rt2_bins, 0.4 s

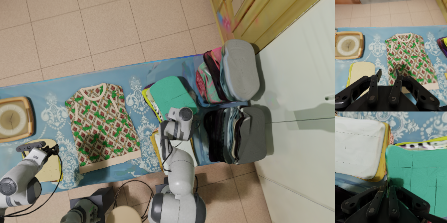R 513 -457 128, 0 1 -100, 96 28 1, 9. L 460 299 340, 38 0 -92, 1 -100 0, 49. Camera 448 -352 1437, 10 -2 -100, -16 -99 0

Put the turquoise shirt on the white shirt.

0 131 128 191 128 128 128 254 128 128 128 128 128 128 112
